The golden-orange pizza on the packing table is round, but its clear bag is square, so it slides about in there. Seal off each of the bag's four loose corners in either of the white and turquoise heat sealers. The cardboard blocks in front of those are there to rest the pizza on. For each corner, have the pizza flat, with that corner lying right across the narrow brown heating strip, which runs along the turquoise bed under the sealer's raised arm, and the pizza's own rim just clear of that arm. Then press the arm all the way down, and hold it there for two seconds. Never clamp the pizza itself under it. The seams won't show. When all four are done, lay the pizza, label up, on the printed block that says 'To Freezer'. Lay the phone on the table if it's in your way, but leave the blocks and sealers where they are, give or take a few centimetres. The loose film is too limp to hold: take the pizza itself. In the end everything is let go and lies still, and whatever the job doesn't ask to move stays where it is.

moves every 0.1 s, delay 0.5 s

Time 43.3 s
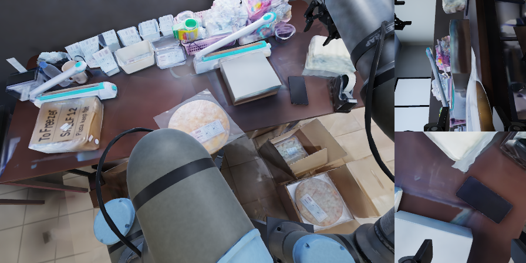C566 R600629395500600500550500413087 L508685304527502596499600499052

hold
hold
hold
R497499503500504501460 L500500506
R494499506499508503460 L498500511500499500500
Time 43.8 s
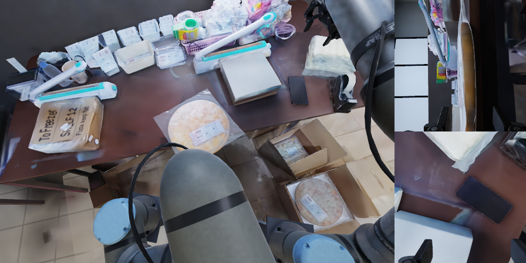C566 R600629395500600500550500413087 L490689299502502600499600498052

R486498516498521506460 L495500523500496500500
R481499524496531509460 L493500531500494500500
R475498532495541511460 L494500529500495500500
R472498534494544513460 L495500521500497500500
R470497537493548514472 L498500509500499500460
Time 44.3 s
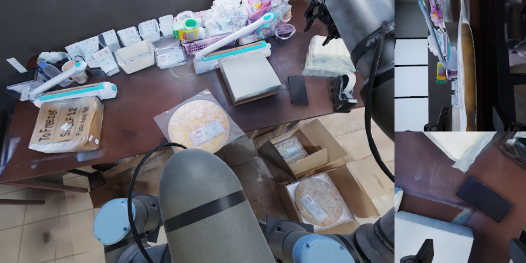C566 R599628395499600500548500412077 L490689300502502600499600499052

R469496539493550514488 L498500505500499500460
R470497539493549514500 L500500500500500500460
R470497538494547513500 L500500500500500500464
R470497538494546513500 L500500500500500500479
R470496538494547513500 L500500500500500500480
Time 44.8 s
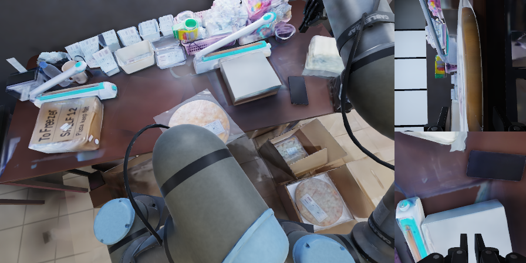C566 R589626407482598499494498400008 L488689311496502600499600498052

R471499538494546513500 L500492500500500500480
R472501538494545513500 L500484500500500500480
R477509534495534510500 L500464500
R482515531497525507500 L500452500
R489522525498512503500 L500444500
